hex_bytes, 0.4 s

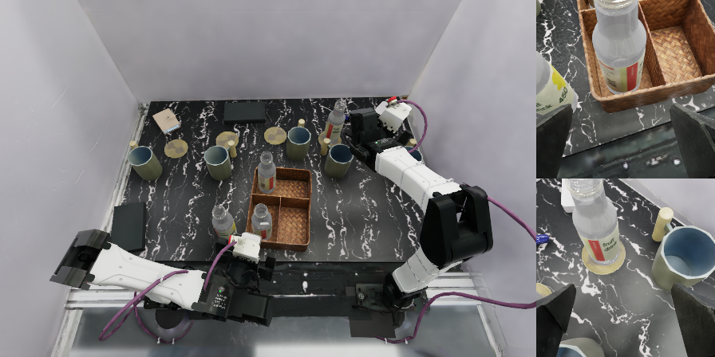R 356 671 539, 68 35 65, 69 -1 -72, 90. L -47 712 205, 26 31 91, 96 2 -28, 91. Camera 853, -1 86 50, 100 1 0

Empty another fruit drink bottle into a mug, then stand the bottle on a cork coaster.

8008008008008008000008017FE8067FF80E7F8002
